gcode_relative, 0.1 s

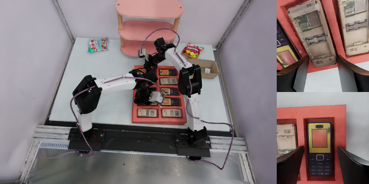R 444 -22 73, -3 69 -72, 100 1 -4, 68. L 210 -3 80, -6 -30 -95, -97 25 -2, 54. Camera -199 10 946, 47 1 -88, 6 -100 2

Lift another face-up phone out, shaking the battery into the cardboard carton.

T1 G91 G1 X0.0 Y0.0 Z0.0 A0.3 B-0.3 C0.0 S58.1
T2 G91 G1 X-0.5 Y0.0 Z-0.7 A0.2 B0.0 C-0.1 S13.4
